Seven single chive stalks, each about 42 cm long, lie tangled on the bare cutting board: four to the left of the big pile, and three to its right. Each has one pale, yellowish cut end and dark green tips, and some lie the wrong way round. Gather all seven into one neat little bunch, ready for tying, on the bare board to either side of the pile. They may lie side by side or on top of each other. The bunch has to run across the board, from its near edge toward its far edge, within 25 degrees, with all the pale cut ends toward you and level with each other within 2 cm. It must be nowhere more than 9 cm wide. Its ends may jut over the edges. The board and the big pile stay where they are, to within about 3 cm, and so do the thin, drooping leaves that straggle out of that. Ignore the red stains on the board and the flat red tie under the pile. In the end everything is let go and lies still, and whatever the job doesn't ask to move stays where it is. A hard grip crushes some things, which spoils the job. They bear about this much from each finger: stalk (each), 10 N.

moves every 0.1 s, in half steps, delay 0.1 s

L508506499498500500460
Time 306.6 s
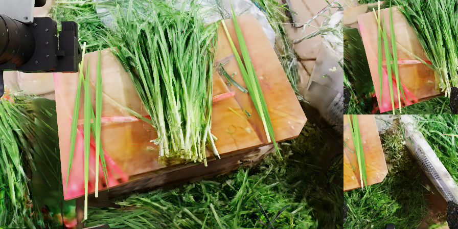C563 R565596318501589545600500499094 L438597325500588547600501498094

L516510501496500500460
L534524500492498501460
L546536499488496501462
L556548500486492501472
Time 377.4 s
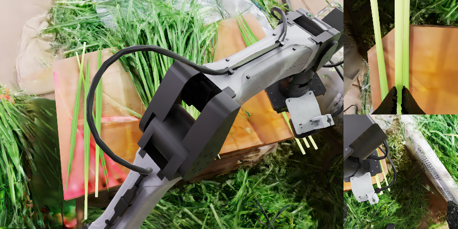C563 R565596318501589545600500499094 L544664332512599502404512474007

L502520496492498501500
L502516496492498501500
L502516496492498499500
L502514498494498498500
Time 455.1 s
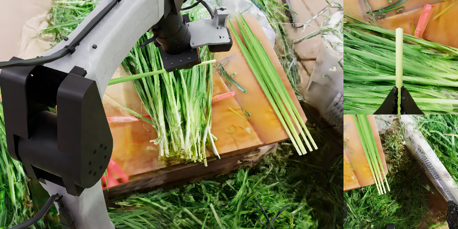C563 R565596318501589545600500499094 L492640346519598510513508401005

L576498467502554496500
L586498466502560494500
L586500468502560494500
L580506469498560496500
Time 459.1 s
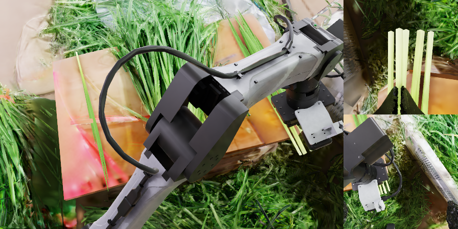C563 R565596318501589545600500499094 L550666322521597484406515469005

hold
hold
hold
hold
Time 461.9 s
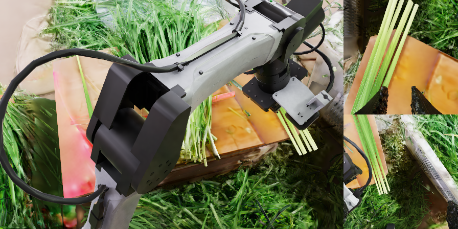C563 R565596318501589545600500499094 L533650328526597497428517433024

L416466538508438501500
L416470538508438501500
L414476536508438501500
L414478536508438501500
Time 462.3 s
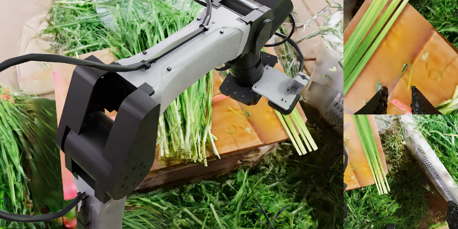C563 R565596318501589545600500499094 L520648332523597503450514415024

L414476536508438499500
L414476536508438499500
L414476536508440499500
L414478534506440502500
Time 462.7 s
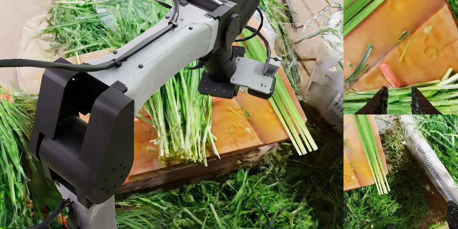C563 R565596318501589545600500499094 L508648336520598507476512404024

L414478534506440502500
L412478530506438502500
L410480526506438502500
L410480526506438502500
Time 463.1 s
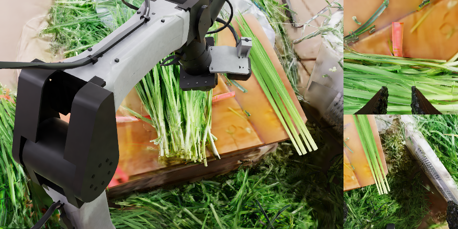C563 R565596318501589545600500499094 L496648341517598510505509401024

L412478526506440502500
L412480526506440502500
L409480522506440502500
L407482520504440502500
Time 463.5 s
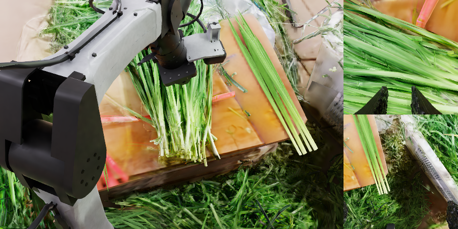C563 R565596318501589545600500499094 L484648346513598513534508406025

L409480520504440502500
L409480520504440502500
L411480520504440504500
L411480520504440504500
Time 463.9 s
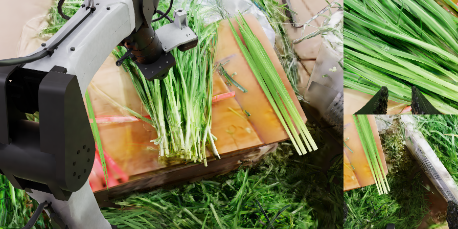C563 R565596318501589545600500499094 L471648350511598515559505420025

L409480522504440504500
L409480524504440502500
L410480526502440502500
L409486524500440502500
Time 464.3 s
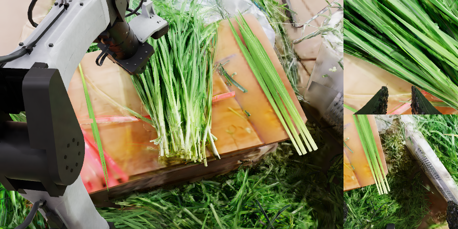C563 R565596318501589545600500499094 L459646354508598518580505440025

L411494522496440502500
L411500516494440502500
L409500514494438502500
L409498514496438502500
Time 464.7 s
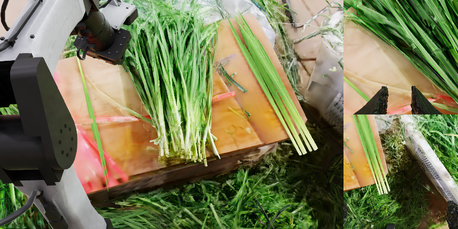C563 R565596318501589545600500499094 L446645358505598519594502465025

L409498514496438502500
L409502516496440502500
L411508514496440502500
L413528512496442502500
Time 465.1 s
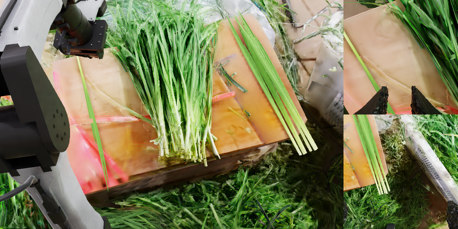C563 R565596318501589545600500499094 L434646363502598519600499494025

L418542509496444502500
L434540508496456504500
L445538512500464506500
L453532519505472508500
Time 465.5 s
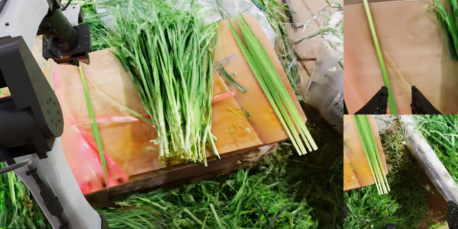C563 R565596318501589545600500499094 L425654362501599513599497516025

L457530521509478509500
L461532517507482510500
L463532510505484510500
L468532504501486508500
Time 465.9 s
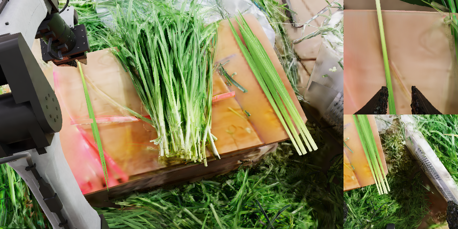C563 R565596318501589545600500499094 L423656365500599516597496524025

L470532500501488508500
L470532498501488508500
L470530498501488508500
L470532498499488508500
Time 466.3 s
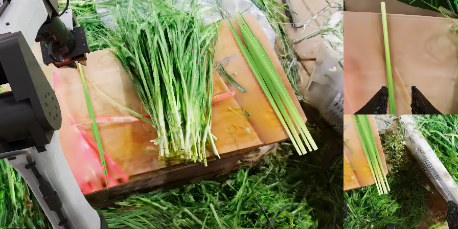C563 R565596318501589545600500499094 L421659365499599517596496527025

L470530498499490508500
L474526496499492508500
L476518496499492508500
L478516495499494508500
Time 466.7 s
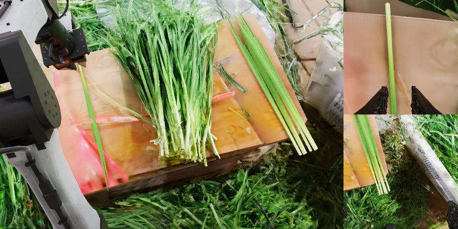C563 R565596318501589545600500499094 L420661366499599517596496529025

L478516495499494510500
L478514495499494510500
L482512495499494508500
L488508495498496504500
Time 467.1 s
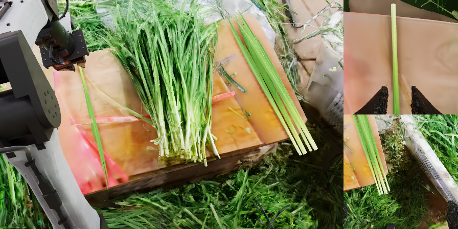C563 R565596318501589545600500499094 L419662365496599516595499530025

L492504499
hold
hold
hold
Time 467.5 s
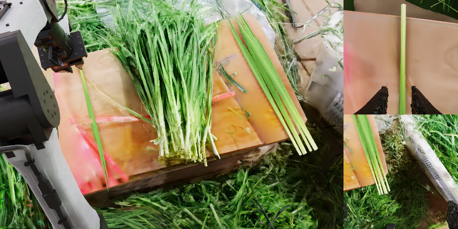C563 R565596318501589545600500499094 L417663365495599516595500532025

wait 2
L504508500
L506516500
L508526499
L508530499
L508524503
L506518506
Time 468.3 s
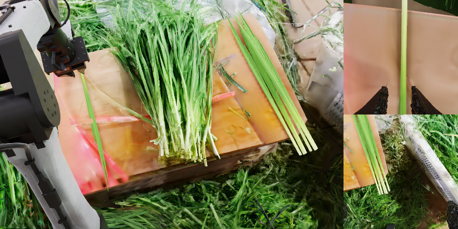C563 R565596318501589545600500499094 L418667364495599514595500532025

L507514508
L507514508
L506516506
L506516506
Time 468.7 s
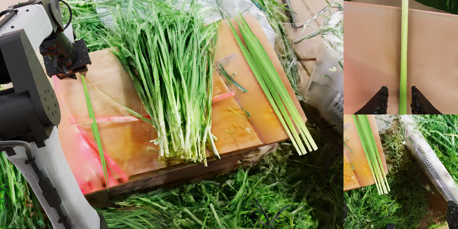C563 R565596318501589545600500499094 L418669364495599515595500532025

L506514504
L506508504
L506508504
L506508504
L506508504
L506508504
L506506504
L506508504
L506508504
L506506504
L506508504
L506508504
L506508504
L506508504
L506508504
L506508504502500502483
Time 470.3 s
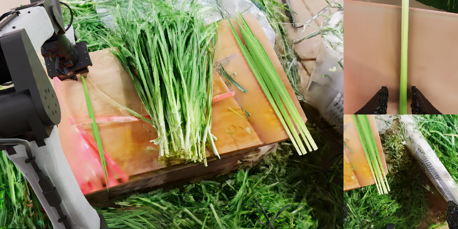C563 R565596318501589545600500499094 L418670364495599515595500532025

L506508504502500502483
L508508503502502500491
L508508499
L506508500
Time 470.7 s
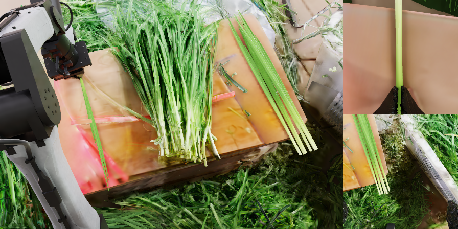C563 R565596318501589545600500499094 L417670364494599516594501533005

L508508499
L508500499
L508492499
L506472500
L508450499
L508438499
L506424502
L506428506
L506436504
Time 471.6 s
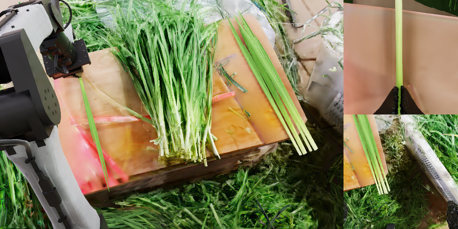C563 R565596318501589545600500499094 L417668365494599515594501533005

L508444499
L508446501
L506446504
L506450506
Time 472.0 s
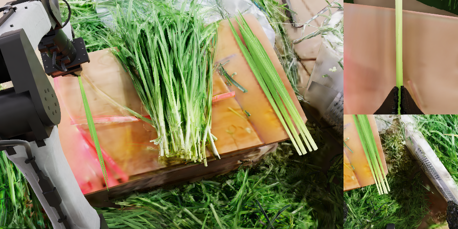C563 R565596318501589545600500499094 L417666364494599514594501533005

L506460504
L506474502
L506490502
L504502500
